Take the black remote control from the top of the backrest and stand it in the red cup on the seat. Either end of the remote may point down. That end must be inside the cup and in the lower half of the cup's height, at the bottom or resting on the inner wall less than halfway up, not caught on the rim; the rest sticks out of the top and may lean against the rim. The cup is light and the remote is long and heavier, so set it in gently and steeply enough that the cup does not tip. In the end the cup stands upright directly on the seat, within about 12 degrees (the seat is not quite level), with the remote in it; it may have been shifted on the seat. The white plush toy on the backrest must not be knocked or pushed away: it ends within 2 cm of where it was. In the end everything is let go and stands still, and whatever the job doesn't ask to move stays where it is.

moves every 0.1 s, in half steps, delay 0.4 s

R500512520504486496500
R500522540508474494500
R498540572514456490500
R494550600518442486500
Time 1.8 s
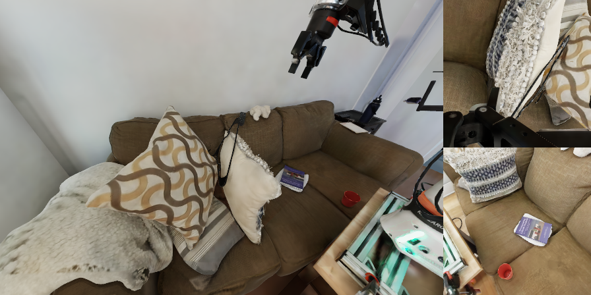C535 R563515383479598492420479443089e660452301

R491556620520432484500
R485560630520426482500
R481560632522424482500
R479560634522422482500
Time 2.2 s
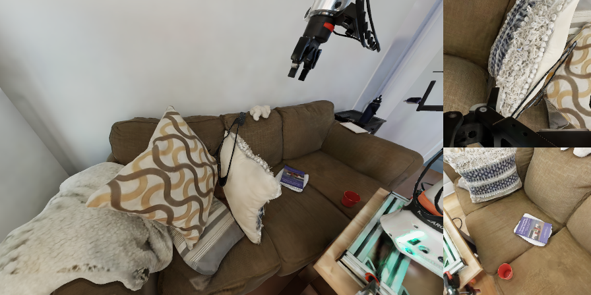C535 R565520388485599494430485430089e657452305

R479558632522422482500
R479558632522422482500
R479556632522422482500
R479558632522422482500
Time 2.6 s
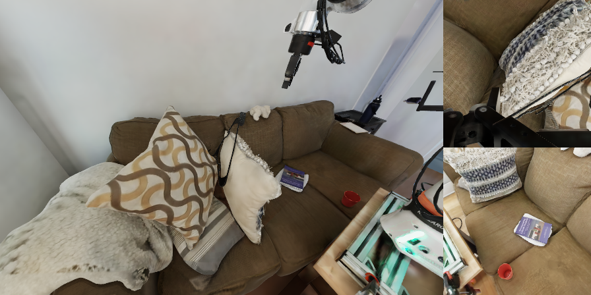C535 R564532407496600502464500407089e648454317

R477558632524422482500
R475560632524420484500
R473560630524420484500
R473562628522422482500
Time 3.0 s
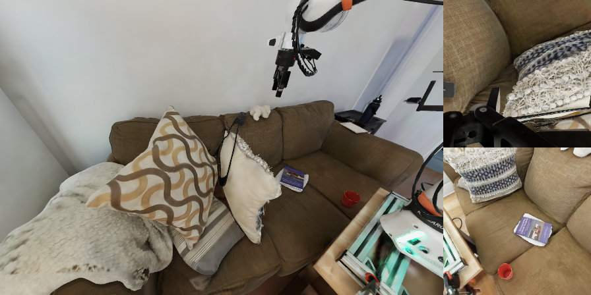C535 R562542424502599512503512401089e641458327

R471562628522422482500
R467564628524422482500
R463564628524422482500
R463566626524422482500
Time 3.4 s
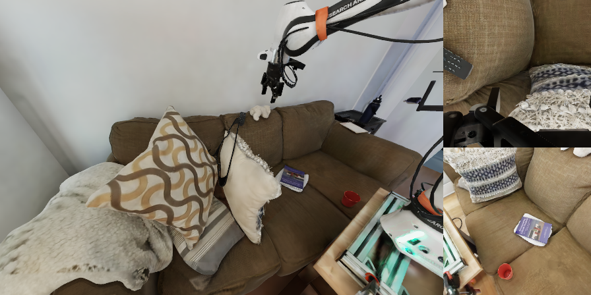C535 R560551439504597523538520410089e636462336

R459568624524422482500
R455568622524422484500
R453566614522430486500
R450564606518436488500
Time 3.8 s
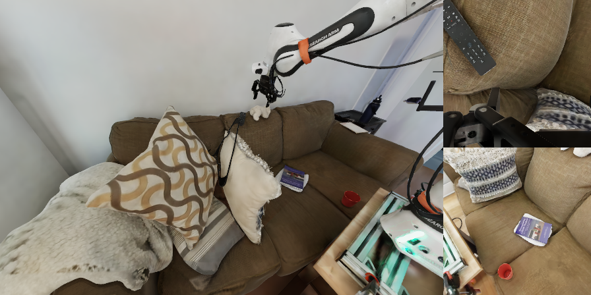C535 R557562455501594534571523434089e631469345

R450558596514452490500
R448554590512464494500
R448548582508478498500
R450546576506488500500
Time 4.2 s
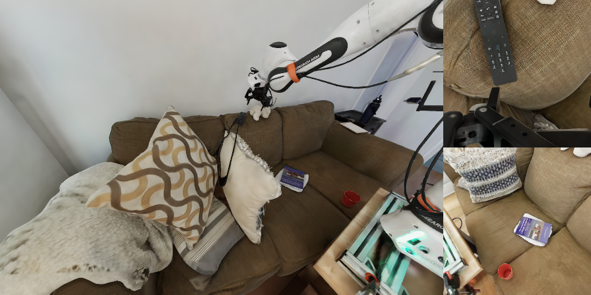C535 R552573470495590543591521466089e627478355

R454540568506494502500
R460538560504496502500
R466532550
R470528542
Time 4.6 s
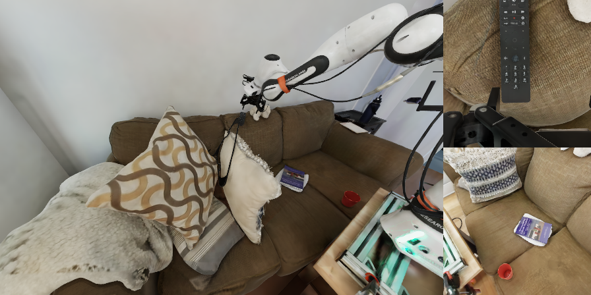C535 R547582479492589545596519479089e624489362

R476520532
R482516526
R486506518
R490500512
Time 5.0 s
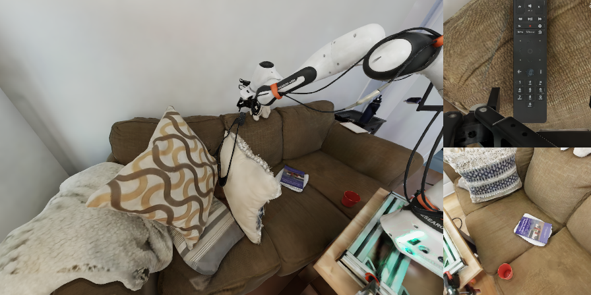C535 R544588485491588546596520481089e621498367

R490496508
R492494506
R492494506
R494496504
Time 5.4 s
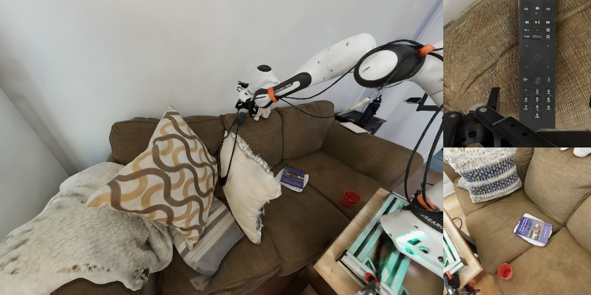C535 R542591488490588547596521481089e620503368

R494496504
R496500504
hold
hold
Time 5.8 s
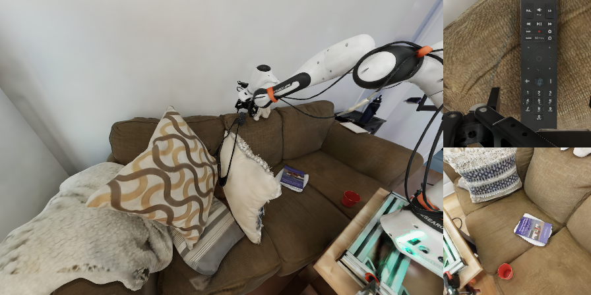C535 R542590488490588546596521481089e620504369

hold
hold
hold
hold
